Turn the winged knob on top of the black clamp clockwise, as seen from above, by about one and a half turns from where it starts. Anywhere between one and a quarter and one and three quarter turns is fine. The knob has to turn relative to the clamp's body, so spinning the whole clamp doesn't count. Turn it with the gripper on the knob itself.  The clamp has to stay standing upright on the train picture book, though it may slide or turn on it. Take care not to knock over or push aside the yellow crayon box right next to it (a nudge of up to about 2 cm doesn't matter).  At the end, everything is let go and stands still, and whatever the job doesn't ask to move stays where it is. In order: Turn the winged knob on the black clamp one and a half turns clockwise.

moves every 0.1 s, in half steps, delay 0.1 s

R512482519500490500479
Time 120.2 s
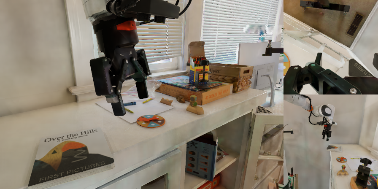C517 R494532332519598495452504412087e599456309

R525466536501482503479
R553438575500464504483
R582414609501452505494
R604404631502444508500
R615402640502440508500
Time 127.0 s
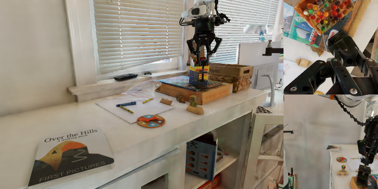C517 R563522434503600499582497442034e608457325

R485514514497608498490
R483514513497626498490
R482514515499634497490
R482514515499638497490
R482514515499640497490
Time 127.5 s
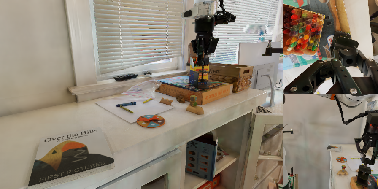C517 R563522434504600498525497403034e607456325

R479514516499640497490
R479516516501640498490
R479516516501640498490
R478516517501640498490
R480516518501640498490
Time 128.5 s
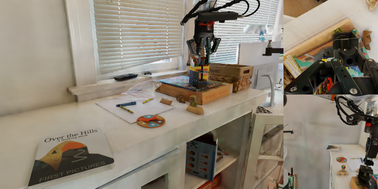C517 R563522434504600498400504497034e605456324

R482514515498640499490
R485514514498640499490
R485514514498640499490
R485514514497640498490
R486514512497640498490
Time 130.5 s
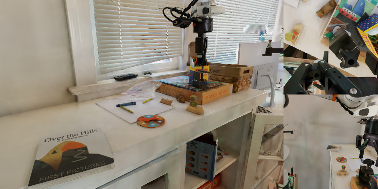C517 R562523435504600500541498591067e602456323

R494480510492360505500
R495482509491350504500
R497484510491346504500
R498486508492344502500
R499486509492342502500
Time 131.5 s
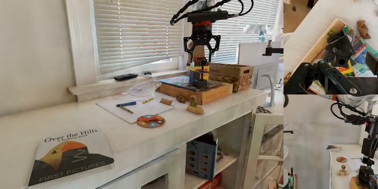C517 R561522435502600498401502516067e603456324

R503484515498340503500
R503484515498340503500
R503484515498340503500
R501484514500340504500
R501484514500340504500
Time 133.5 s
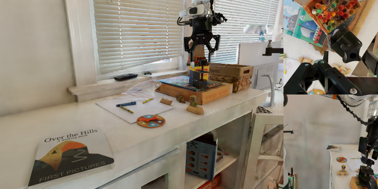C517 R561521436502600498585497447067e605456326

R498496503
hold
R498504503
R498504503
R498504503
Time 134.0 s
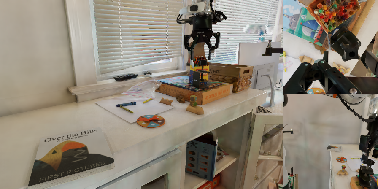C517 R561520436502600498586497448067e605456326

hold
hold
hold
hold
hold
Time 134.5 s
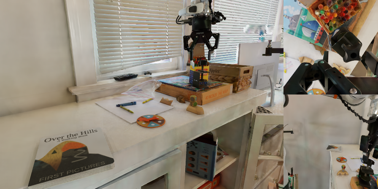C517 R560520436503600498585497448067e604456327

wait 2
R510504494499484502500
R521508492500466500500
R521514492500468500500
R517518491500480500500
R512518488500490500500
R508518491502494501500
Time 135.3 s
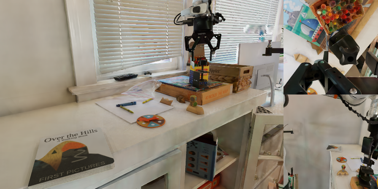C517 R562521437503600498591496459067e604457327

R505514491502494501460
R507512492503496502460
R506508494503496502460
R506508494503496502466
R505506496503496502476
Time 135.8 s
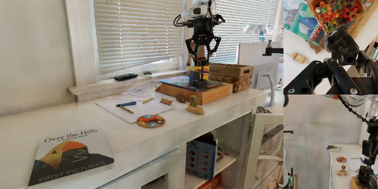C517 R562522436503600497592496460038e604456327

R503506495503498502485
R503506495504498500485
R503506495504498500486
R503506495
R502506497
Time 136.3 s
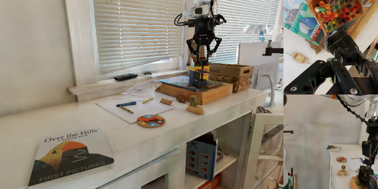C517 R563522436502600499592498461033e606456325

R501506498
R501506498
R500510500497506498490
R500512500495510497490
R501516498495528497490
R501518498495546497490
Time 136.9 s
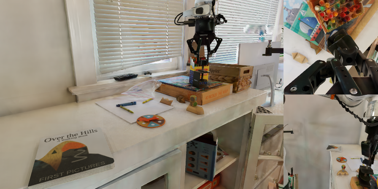C517 R563522436502600500592498461033e607456324

R500518500496578495490
R500516500496602495490
R500518500496618495490
R500518500496626495490
R497518501496628495490
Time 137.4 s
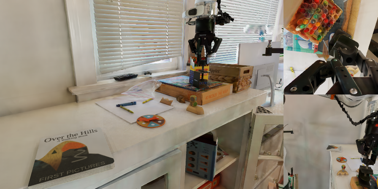C517 R563522435502600500561498421033e607456324

R496518502496630495490
R495518504496632495490
R494518503498632496490
R492518505498632496490
R492518505498632496490
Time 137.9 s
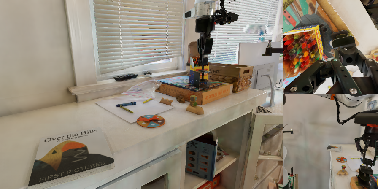C517 R564522435503600499486499401033e606456323

R492518505498632496490
R492518505498632496490
R491518507498632496490
R491518507498632496490
R491518507498632496490
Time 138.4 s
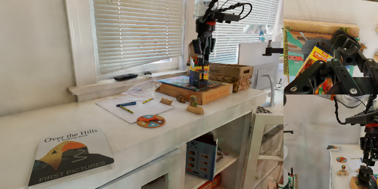C517 R564522435502600499418501442033e605456323

R490518508498632496490
R490518508498632496490
R490518508498632496490
R490518508496632495490
R490518508496632495490
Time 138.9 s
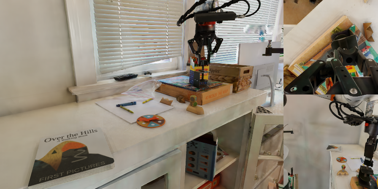C517 R564522435502600500402502519033e604456322

R490518508495632497490
R491516511495632497490
R491516511495632497490
R492516509494632499490
R492516509494632499490
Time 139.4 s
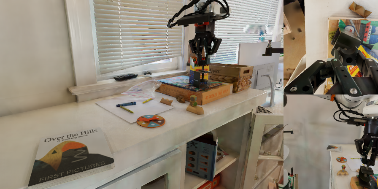C517 R564522435503600501446501584033e604456322

R491516511494632499490
R491516511494632499490
R491514511496632500490
R493512512495614501490
R493512512495596501490
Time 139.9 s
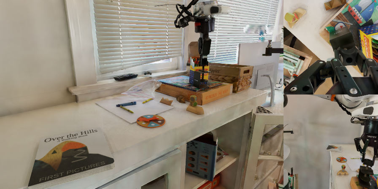C517 R563522434504600502522497598033e603456322

R493510512494564503490
R493508512495538504490
R493506512494522503534
R493504512494514503534
R493502512494512503533
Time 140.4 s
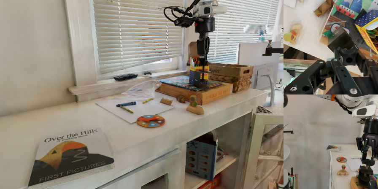C517 R563522435504600502550496586035e603456322

R491500511494510503530
R489484510495508504520
R489470510495508504511
R489448510495508504500
R490430508494508503500
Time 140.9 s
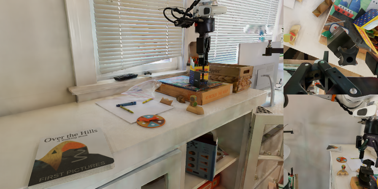C517 R563522435504600502551496586067e602456322

R490406506494506503521
R489390507494506503521
R488396509494506503517
R487410511492506505508
R484444511491506504500
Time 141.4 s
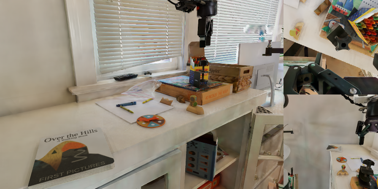C517 R564506435504600503552495585088e602456322

R484472511491504504500
R482488510491504504500
R483496509491504504500
R484494507491504504500
R485492505490504506500
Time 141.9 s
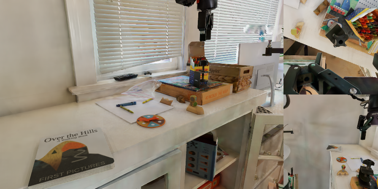C517 R564502435504600503553495585087e601456324

R486490508492502505500
R489488510
R492486509
R495488504
R500492500
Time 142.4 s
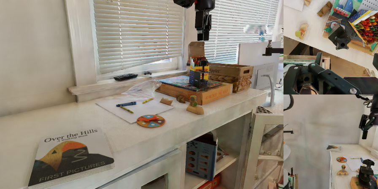C517 R562502436503600498555500584087e598457328

R501496498
R504500498
R502502497
R502502497
R502502497
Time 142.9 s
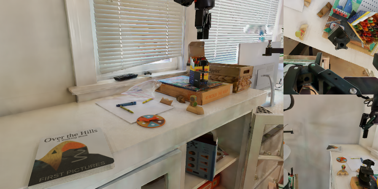C517 R562501436502600499554500584087e598457328

R502502497
R502502497
R502502497
R500502496
R500502496
R500502496
R500502496
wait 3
